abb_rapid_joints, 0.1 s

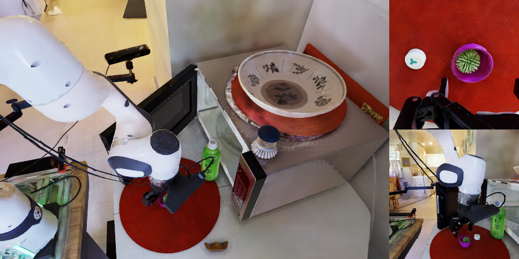R joints -3 13 4 -149 19 156 -141, 407 20 69, -10 15 -98, -83 -56 0, 86. Camera 414 -394 851, 17 64 -74, 97 -26 0
MoveAbsJ [-2.8,13.4,3.8,-148.8,18.8,155.9,-141.2], vmax, fine, tool0;
g_MoveTo 85.5;

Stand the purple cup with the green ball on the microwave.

MoveAbsJ [-3.5,18.1,3.9,-145.6,19.0,157.3,-142.2], vmax, fine, tool0;
g_MoveTo 85.7;
